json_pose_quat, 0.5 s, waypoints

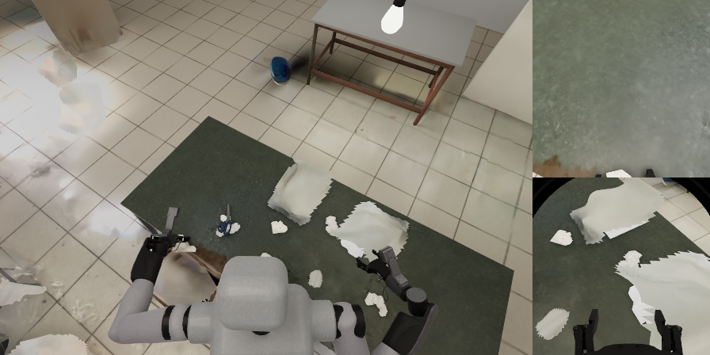R 262 -419 224, 74 33 -58, 41 -91 1, 70. L 429 407 15, 44 -7 -89, -15 -99 0, 54. Camera -84 -12 1394, 53 0 -85, -1 -100 0
{"right": {"position": [0.262, -0.419, 0.224], "rotation": [0.092, -0.870, -0.188, -0.446], "gripper": 0.070}, "left": {"position": [0.429, 0.407, 0.015], "rotation": [0.018, 0.970, -0.074, 0.230], "gripper": 0.054}}

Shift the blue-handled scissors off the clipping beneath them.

{"left": {"position": [0.396, 0.412, 0.015], "rotation": [0.019, 0.973, -0.076, 0.219]}}
